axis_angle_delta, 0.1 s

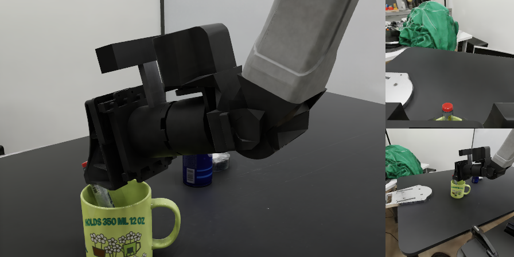R 501 126 117, 93 22 -29, 23 -97 1, 40. Camera 30 376 355, 73 -60 -33, -64 -77 0

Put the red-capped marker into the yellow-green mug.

position: -0.1 0.0 1.4; rotation: 0.25 -0.97 0.00 0.2; gripper: 4.8
